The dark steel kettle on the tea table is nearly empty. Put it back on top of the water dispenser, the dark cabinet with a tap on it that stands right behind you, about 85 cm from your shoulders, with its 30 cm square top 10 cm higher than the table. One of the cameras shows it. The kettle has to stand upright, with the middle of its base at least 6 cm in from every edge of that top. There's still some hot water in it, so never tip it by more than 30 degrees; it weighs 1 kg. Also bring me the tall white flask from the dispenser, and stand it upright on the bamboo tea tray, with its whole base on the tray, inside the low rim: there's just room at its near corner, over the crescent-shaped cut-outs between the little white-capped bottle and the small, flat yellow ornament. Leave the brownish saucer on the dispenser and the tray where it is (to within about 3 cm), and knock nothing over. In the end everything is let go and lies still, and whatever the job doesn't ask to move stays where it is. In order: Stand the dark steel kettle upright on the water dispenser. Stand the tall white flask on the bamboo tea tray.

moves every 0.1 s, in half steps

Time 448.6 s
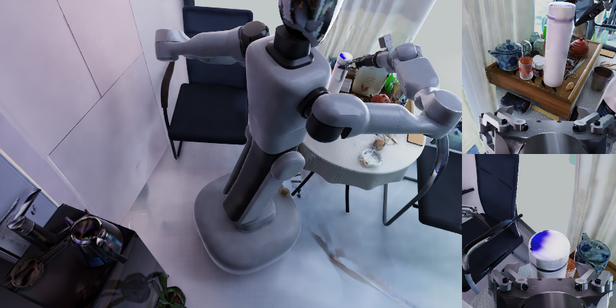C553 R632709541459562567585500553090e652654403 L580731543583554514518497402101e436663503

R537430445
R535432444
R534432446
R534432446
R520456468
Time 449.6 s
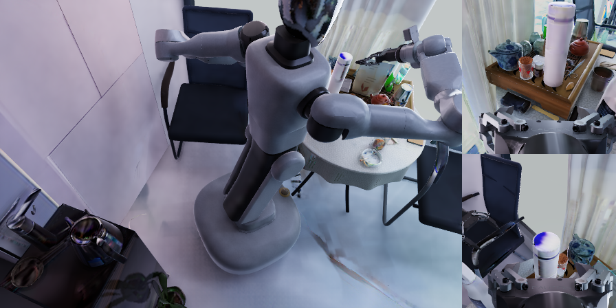C553 R641693527459562567585499552090e653646389 L580731543583554514518497402101e436663503

hold
hold
hold
hold
hold
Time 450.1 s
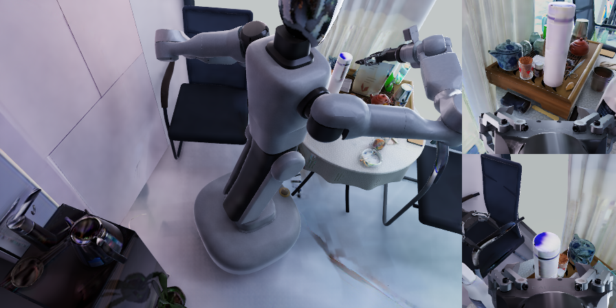C553 R641692527459562567585500552090e653646389 L580731543583554514518497402101e436663503

hold
hold
hold
hold
hold
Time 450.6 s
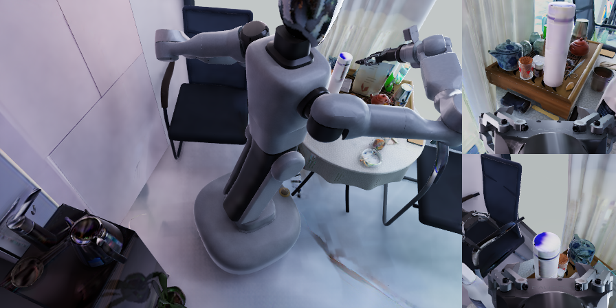C553 R641692527459562567585500552090e653646389 L580731543583554514518497402101e436663503

done
